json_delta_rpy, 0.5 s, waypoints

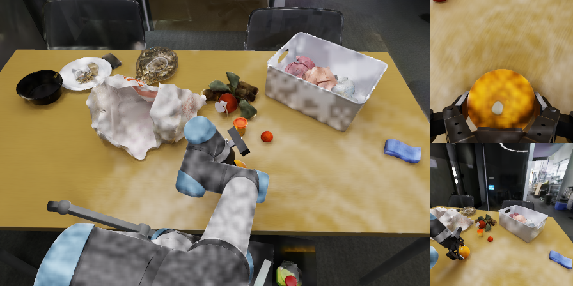R 321 20 30, 21 -35 -91, -85 -53 0, 69. Camera -214 -2 852, 61 10 -78, 16 -99 -1

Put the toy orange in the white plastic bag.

{"arm": {"position": {"x": 14.5, "y": 27.7, "z": 30.7}, "rotation": {"roll": 0.2, "pitch": -0.4, "yaw": 2.5}, "grip": 0.34}}
